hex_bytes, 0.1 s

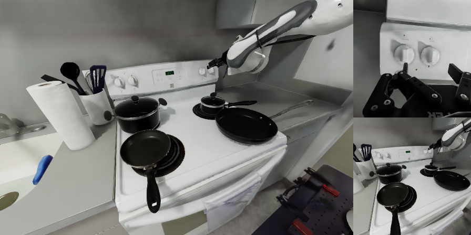R 228 159 833, -42 50 75, -87 0 -49, 82. Camera 407, -2 55 84, 100 4 0

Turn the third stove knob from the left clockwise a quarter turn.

7FA80680080080080012C
